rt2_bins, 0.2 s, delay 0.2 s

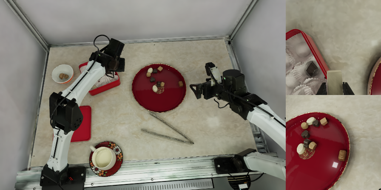R 351 -248 183, 66 40 -63, 36 -91 -20, 90. L 517 141 115, 49 -7 -87, -13 -99 1, 19. Camera -10 37 927, 40 -2 -92, -6 -100 0

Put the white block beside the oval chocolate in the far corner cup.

0 128 128 128 128 128 128 0 138 142 126 129 130 121 211
